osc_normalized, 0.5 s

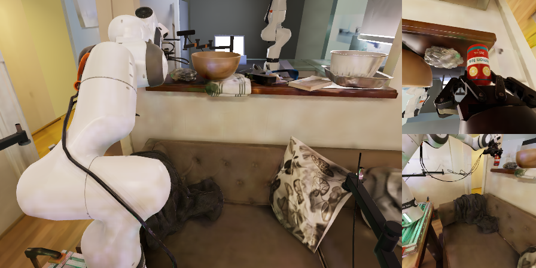R 902 256 872, 72 20 -66, -26 96 0, 66. Camera -282 -255 1072, 87 20 -44, 23 -97 0

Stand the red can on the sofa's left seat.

[-0.003, 0.000, 0.010, 0.000, 0.000, 0.000, 0.42]
